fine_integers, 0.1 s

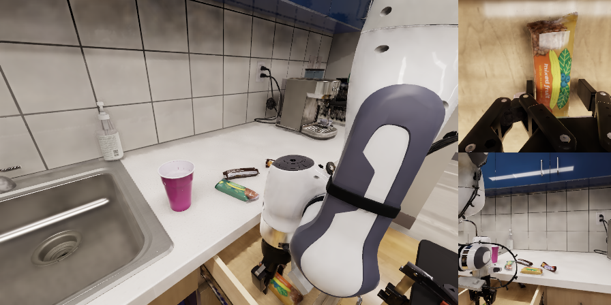R 433 88 48, -1 0 -100, 5 100 0, 57. Camera 302 370 541, 66 -62 -42, -68 -74 2
43318,8822,4829,-778,-31328,33,5703

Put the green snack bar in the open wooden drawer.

43240,8791,7815,-711,-31343,11,5623
